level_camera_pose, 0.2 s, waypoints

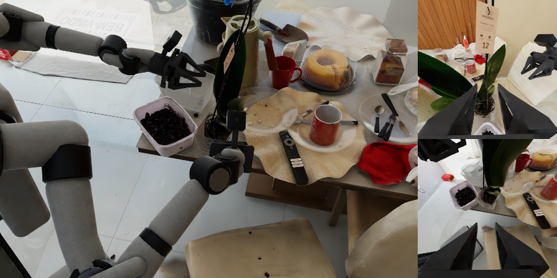R 41 788 699, -12 56 82, 99 16 3, 34. L -24 716 887, 94 21 -26, -27 0 -96, 39. Camera 990, 0 73 68, 100 0 0
R510697425488556582599516503034 L494679472594521474473500404039

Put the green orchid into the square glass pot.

R510697425488556582599516503036 L487677475594521475474499403040
